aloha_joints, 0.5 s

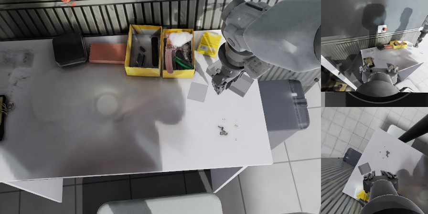R joints 70 80 -143 93 -41 39 13, 488 -207 47, 0 0 -100, -52 85 0, 30. L joints 133 -48 -112 -122 -52 35 49, 297 449 200, 75 -32 -58, -38 -93 2, 89. Camera 112 4 915, 36 -3 -93, -9 -100 0
[2.330, -0.838, -1.955, -2.138, -0.911, 0.619, 0.856, 1.00, 1.221, 1.399, -2.499, 1.616, -0.723, 0.682, 0.232, 0.33]

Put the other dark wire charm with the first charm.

[2.330, -0.838, -1.955, -2.138, -0.911, 0.619, 0.856, 1.00, 1.260, 1.381, -2.493, 1.716, -0.681, 0.646, 0.161, 0.34]
